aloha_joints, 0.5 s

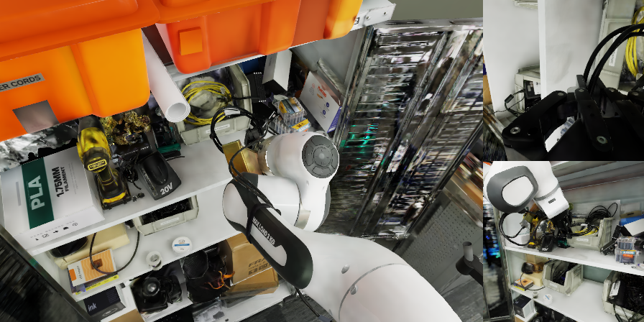R joints -19 -12 17 -130 23 161 65, 640 -29 433, 68 6 -73, 72 6 69, 13. Camera 95 214 1150, 58 -24 -78, -37 -93 1
[-0.335, -0.208, 0.289, -2.268, 0.394, 2.811, 1.131, 0.15]

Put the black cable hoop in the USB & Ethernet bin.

[-0.190, 0.035, 0.136, -1.901, 0.763, 2.711, 0.592, 0.00]
